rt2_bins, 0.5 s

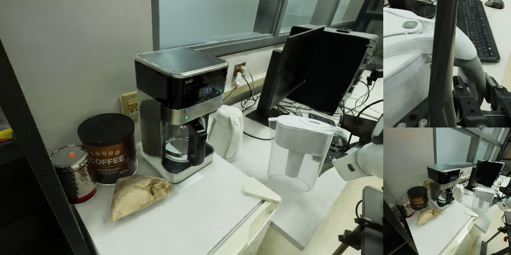R 318 -268 219, 22 -83 -52, -97 -26 0, 25. Camera 433 525 660, 46 -69 -56, -81 -59 7

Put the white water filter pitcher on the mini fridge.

0 128 128 128 128 128 128 255
